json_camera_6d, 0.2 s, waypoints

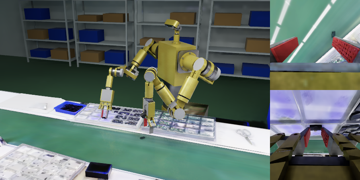R -233 196 1874, -14 98 -15, 96 9 -26, 31. L 82 246 1534, 0 94 35, -34 -33 88, 83. Camera 870, 0 -94 -34
{"right": {"position": [-0.233, 0.196, 1.874], "rotation": [0.242, 0.175, 0.954, 0.961, 0.094, -0.261], "gripper": 0.031}, "left": {"position": [0.082, 0.246, 1.534], "rotation": [-0.940, 0.118, -0.321, -0.342, -0.331, 0.879], "gripper": 0.083}}

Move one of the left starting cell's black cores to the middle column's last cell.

{"right": {"position": [-0.233, 0.198, 1.875], "rotation": [0.242, 0.174, 0.955, 0.961, 0.094, -0.261], "gripper": 0.046}, "left": {"position": [0.082, 0.246, 1.534], "rotation": [-0.940, 0.118, -0.320, -0.341, -0.330, 0.880], "gripper": 0.083}}
